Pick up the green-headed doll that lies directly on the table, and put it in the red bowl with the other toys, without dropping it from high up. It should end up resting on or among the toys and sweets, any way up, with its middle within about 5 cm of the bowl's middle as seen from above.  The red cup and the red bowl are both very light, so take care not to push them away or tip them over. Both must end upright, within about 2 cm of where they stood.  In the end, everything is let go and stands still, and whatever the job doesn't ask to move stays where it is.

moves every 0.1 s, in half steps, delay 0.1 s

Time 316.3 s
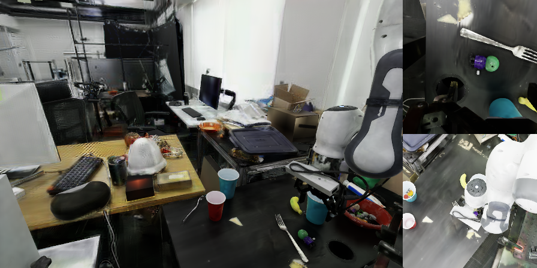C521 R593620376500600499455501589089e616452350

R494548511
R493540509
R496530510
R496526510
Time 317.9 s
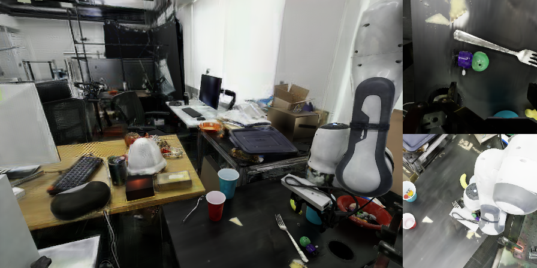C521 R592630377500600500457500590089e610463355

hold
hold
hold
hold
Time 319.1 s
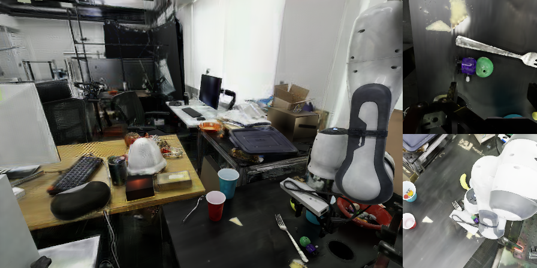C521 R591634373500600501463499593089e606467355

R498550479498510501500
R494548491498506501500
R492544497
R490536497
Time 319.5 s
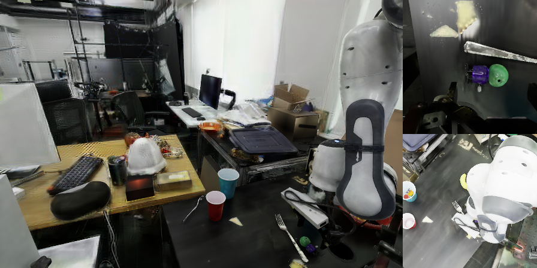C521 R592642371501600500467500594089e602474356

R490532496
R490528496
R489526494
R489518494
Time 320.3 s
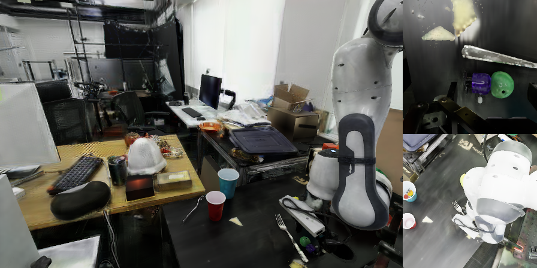C521 R592648371501600500467500594089e600480358

R491510495
R491508493
R491504493
R491502493
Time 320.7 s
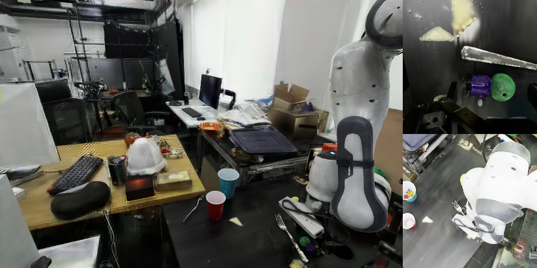C521 R592649371501600501467500594089e600481358

R491502493
R491500493
R493500494
R497500497
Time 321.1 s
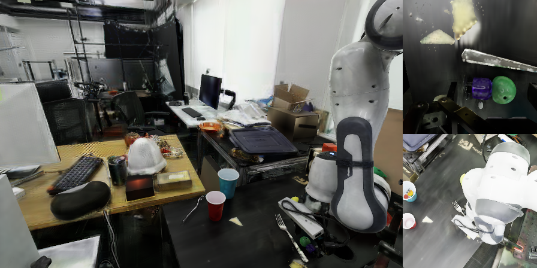C521 R591649370501600500467500594089e600481359

hold
hold
hold
hold
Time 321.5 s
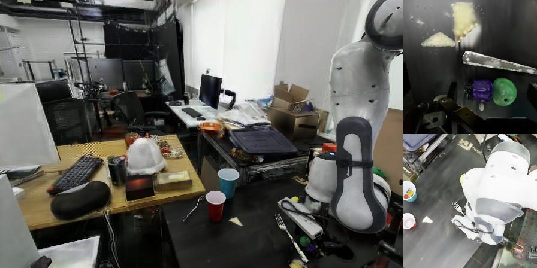C521 R591649370500600500468500595089e600481359

hold
hold
hold
hold
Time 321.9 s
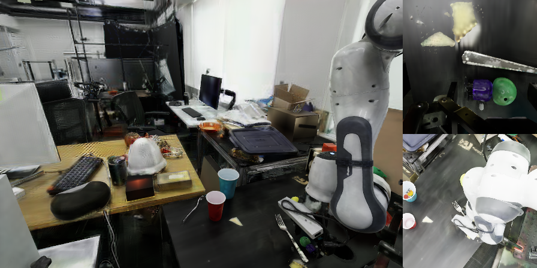C521 R591649370500600500468500595089e600481359

hold
hold
R500500500500500500460
R500500500500500500460
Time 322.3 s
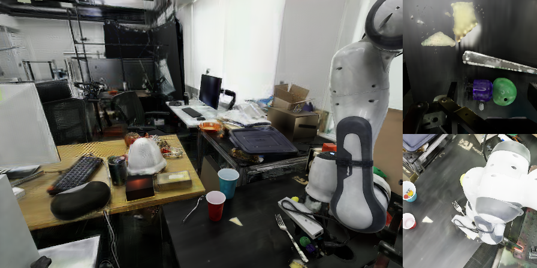C521 R591649370500600500468500595085e600481359

R500500500500500500460
R500500500500500500460
R500500500500500500460
R500502500500500500460
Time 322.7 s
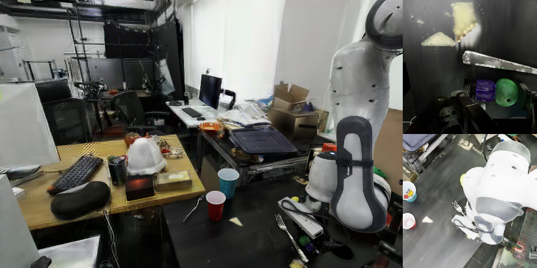C521 R591649370500600500468500595059e600481359

R500502500500500500460
R500502500500500500460
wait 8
R500490500
R500478500
R503452501
R503424501
R512386504
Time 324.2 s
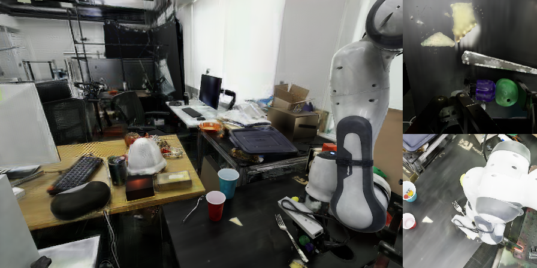C521 R590648371499600500467499595059e602478358

R523356504
R549336508497498497490
R548366502
R564362504497496497490
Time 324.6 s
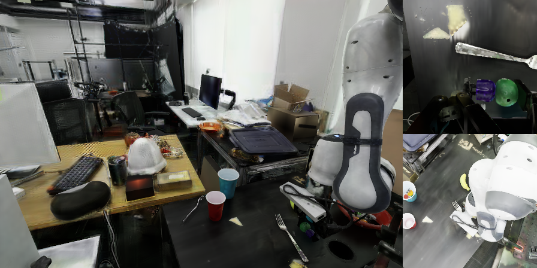C521 R592632375498600501467498594059e608466355

R587374513497494497490
R608376523497490497490
R618396530497488497490
R617416528497488497490
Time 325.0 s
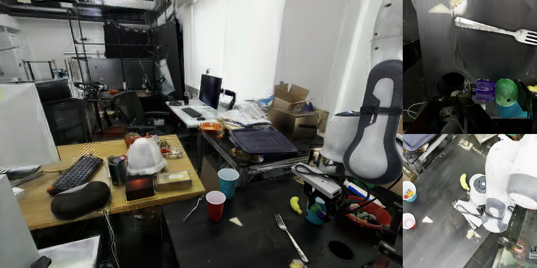C521 R605617381498600501463498593059e622452353

R608434523497488497490
R577452510497492497490
R573464510497490497490
R574472511497490497490
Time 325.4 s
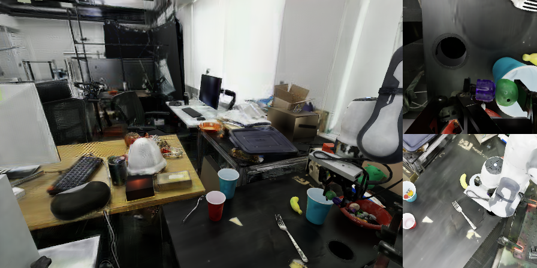C521 R617613386499600501460498592059e633447352

R585474518497488497490
R572476514497490497490
R577480519499490496490
R576486523499490496490
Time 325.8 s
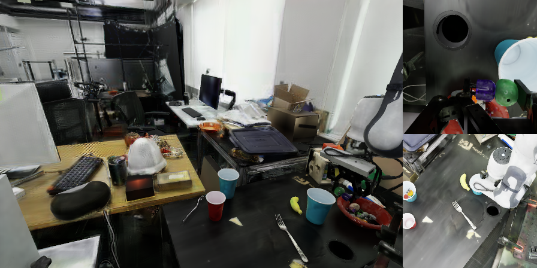C521 R627612390499600501456499590059e640446354

R583490529497490497490
R567492523497492497490
R571502526497490497490
R568512524497490499490
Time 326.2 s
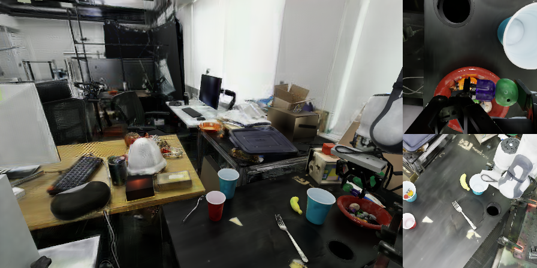C521 R638612396499600502452498588059e647446356

R574522529497488499490
R558522522495492498490
R556534521496492500490
R552546522496490500490
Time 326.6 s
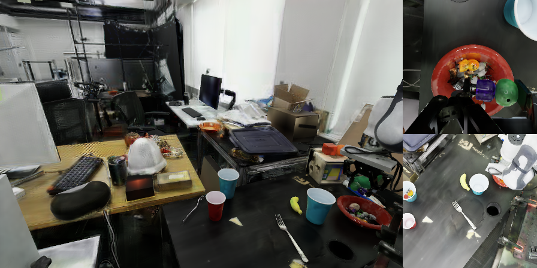C521 R649615400500600502449498586059e653450359

R545548521496490500490
R540556519497492499490
R528558517497494499490
R520554513500494500490
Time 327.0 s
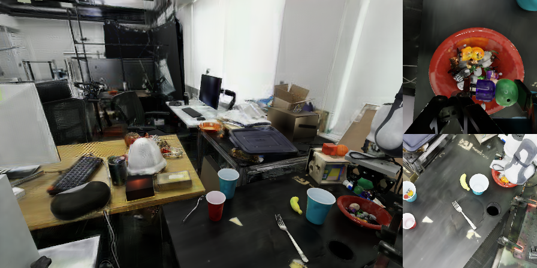C521 R655623403500600500446500584059e657456365

R514548509
R514540507
R512530504
R510520504
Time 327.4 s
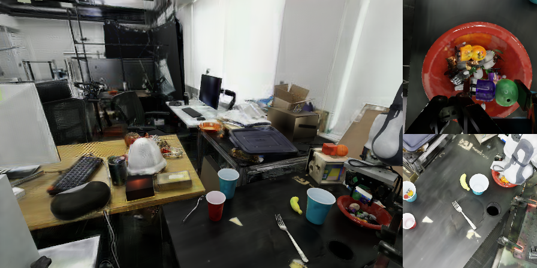C521 R657631404499600500445499584059e658463370

R510516503
R510514503
R509512501
R509510501
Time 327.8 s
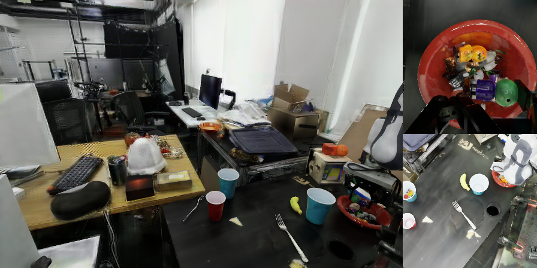C521 R657634404499600500445499584059e658466372

R509508501
R507504501
R506500500
R506496500
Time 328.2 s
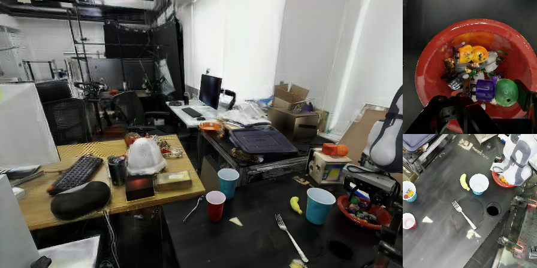C521 R657635404499600500445499584059e658468373

R506494500
R506492500
R506492500
R506492498
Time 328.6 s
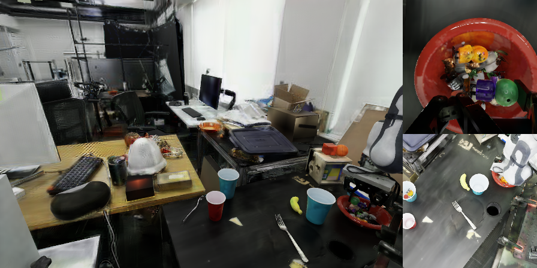C521 R657635405499600500445499584059e658468373

R504492499
R502492499
R499492498
R497492499
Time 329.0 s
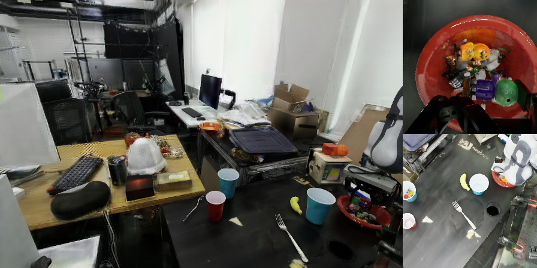C521 R658635405499600500444499583059e658468373

R497492499
R499494496
R500496496
R501496493
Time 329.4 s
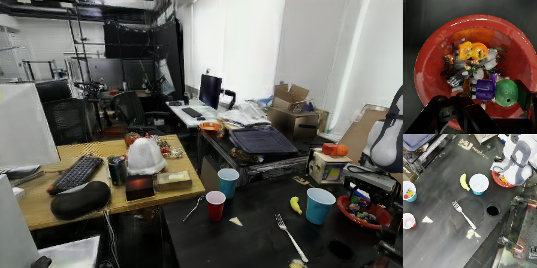C521 R658635405500600501444499583059e658468373

R500498494
hold
hold
hold
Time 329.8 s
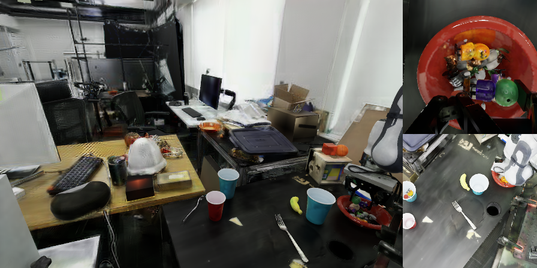C521 R658634404500600500444499583059e658467373

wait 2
R500506500
R500512500
R500514500
R499520498
R499526498
R499528498
R500532500
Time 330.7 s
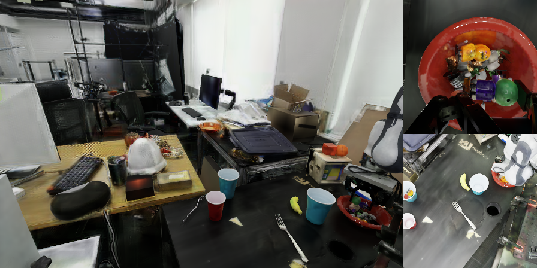C521 R658635403500600500444500583059e658468373

R501536504
R501534508
R502536510
R500538511
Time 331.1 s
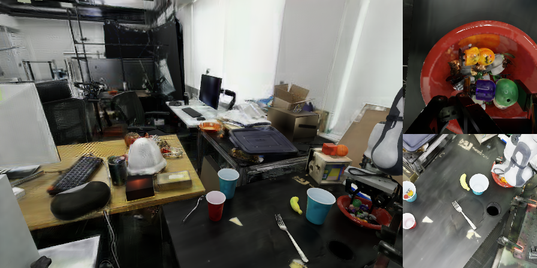C521 R658637402500600499444501583059e658469374

R501536513
R501538513
R503538512
R503536512
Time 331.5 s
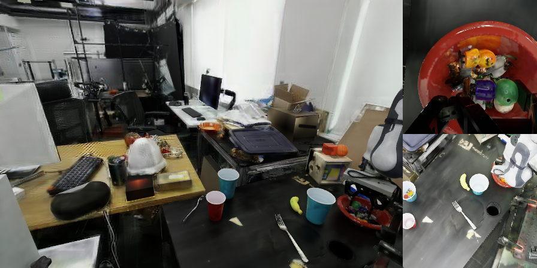C521 R658639402500600499444501583059e658471375

R503536512
R501534513
R501534513
R500532511
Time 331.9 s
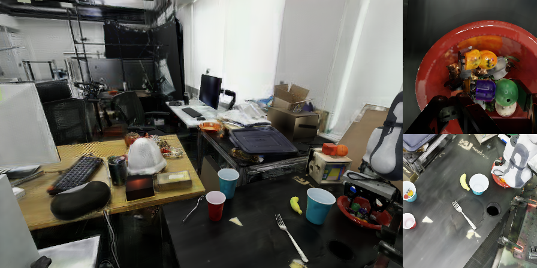C521 R658641402499600499444501583059e658473376

R502532510
R502532510
R503532512
R503532512
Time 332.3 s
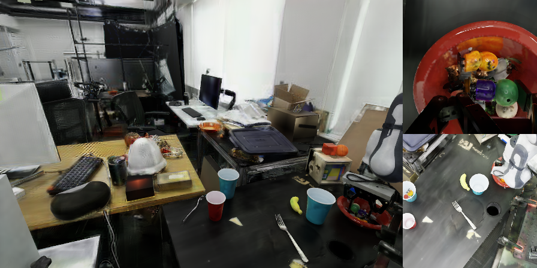C521 R658643402499600499444501583059e657475377

R503532512
R502534510
R502534510
R502534510
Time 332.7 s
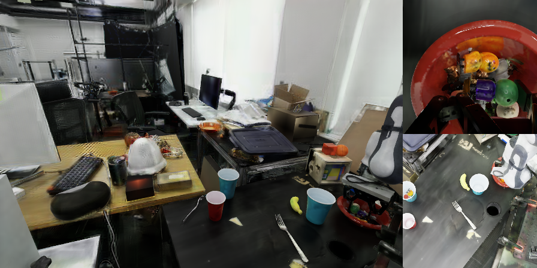C521 R658644402499600499444501583059e658476377

R500500500500500500490
hold
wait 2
R500500500500500500516
R500498500500500500516
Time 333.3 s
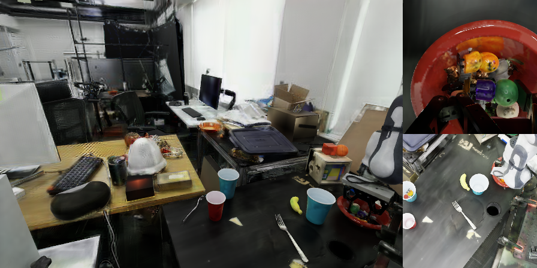C521 R658644402499600499444501583059e657476377

R500492500500500500516
R499488498500498500509
R497464499
R497442497
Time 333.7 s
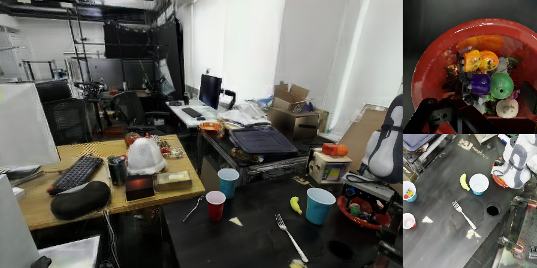C521 R658643403500600499444500583075e657473376

R499404496
R498374494
R497356493
R498348490
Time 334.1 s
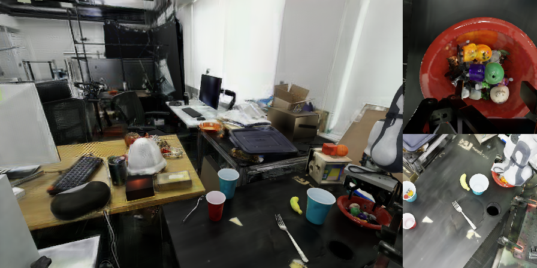C521 R658627404500600499444501583075e657461368

R499388487
R503432486
R504470488
R503496490
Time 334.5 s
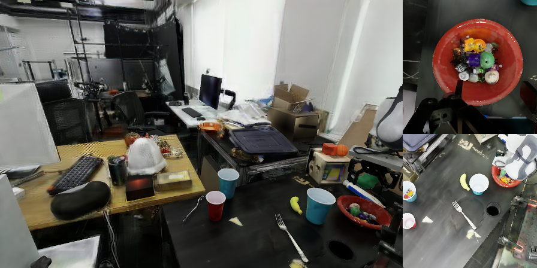C521 R658615403501600499444501583075e658450359

R500504496
R500504500
R501504504
R501504504
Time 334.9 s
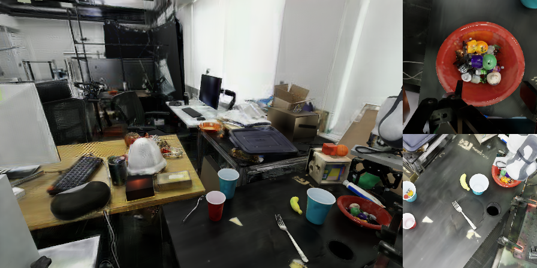C521 R658615402500600499444501583075e659449359

R501504504
R500504504
R500504504
R500504504
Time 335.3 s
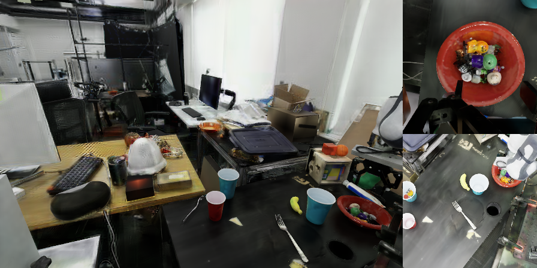C521 R658615402499600499444501583075e659450359

R500504504
R501504504
R501504502
hold
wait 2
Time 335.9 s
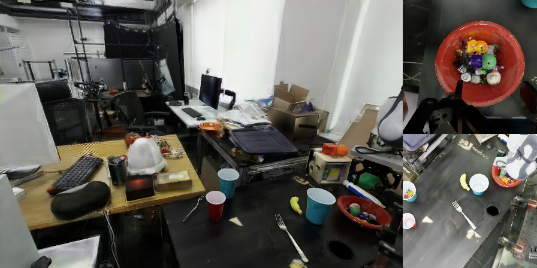C521 R658616402499600499444501583075e659450359

hold
hold
hold
hold
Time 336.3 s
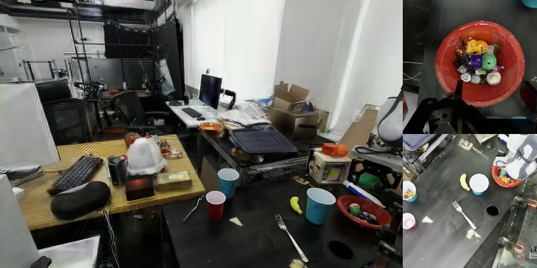C521 R658616402499600499444501583075e659450359

hold
hold
hold
hold
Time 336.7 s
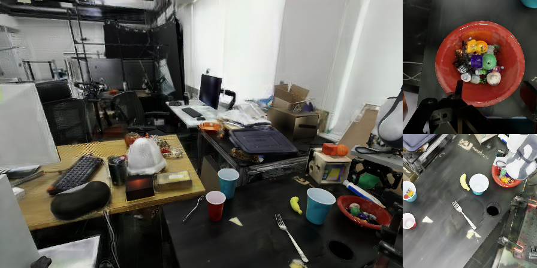C521 R658616402499600499444501583075e659450359

hold
hold
hold
hold
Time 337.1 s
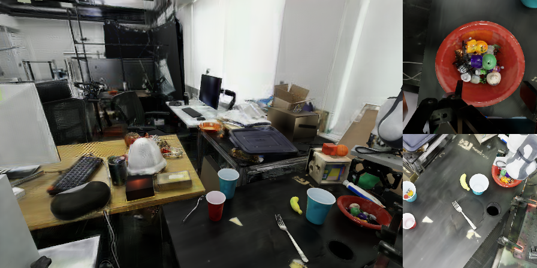C521 R658616402499600499444501583075e659450359

done
